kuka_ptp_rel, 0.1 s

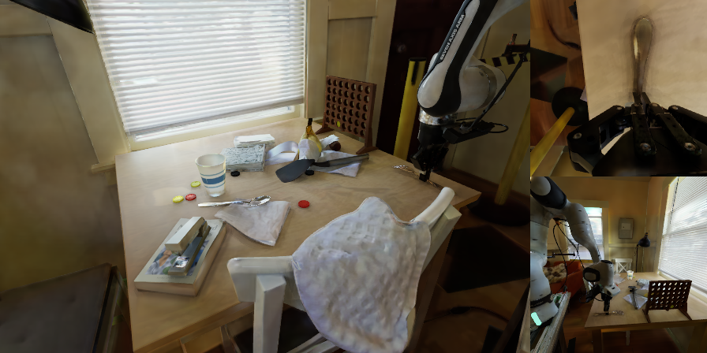R joints 8 15 -20 -156 21 168 -11, 368 -113 16, -2 0 -100, 33 94 -1, 6. Camera 167 734 441, 64 -61 -47, -71 -70 -6

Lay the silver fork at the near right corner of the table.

PTP_REL {A1 -0.26, A2 0.20, A3 0.34, A4 0.06, A5 0.20, A6 0.17, A7 -0.13}
GRIP(0.2)
